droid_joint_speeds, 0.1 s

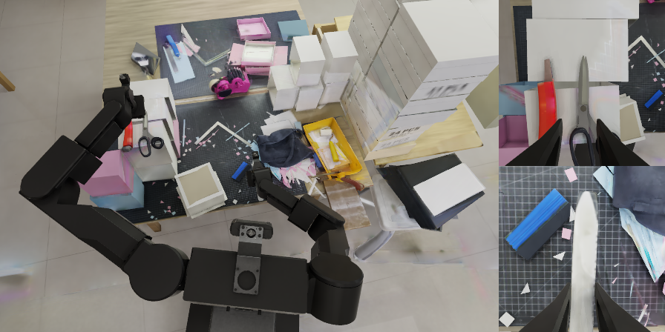R joints -39 9 67 -78 -39 -42 67, 473 0 67, 36 9 -93, 29 -96 2, 24. L joints 98 -62 -91 88 89 40 -78, 509 436 411, 33 8 -94, 25 -97 1, 34. Camera -84 -2 1266, 45 3 -89, 10 -99 2

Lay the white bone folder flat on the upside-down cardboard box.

[-0.08, 0.03, 0.03, -0.12, -0.01, 0.19, 0.20, 0.81, 0.00, 0.00, 0.00, 0.00, 0.00, 0.00, 0.00, 0.65]
